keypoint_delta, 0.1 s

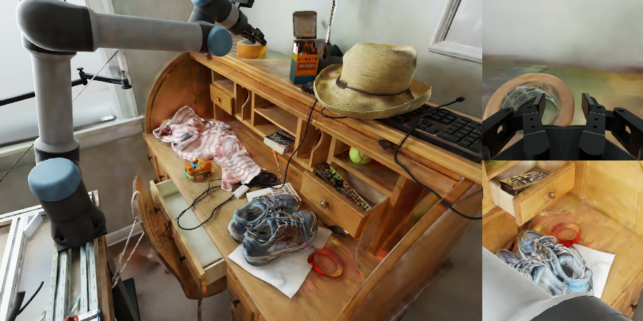R 63 234 1108, 63 57 53, 65 0 -76, 46. Camera 856, 0 58 81, 100 0 0

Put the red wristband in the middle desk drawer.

R449446467507500492492500509
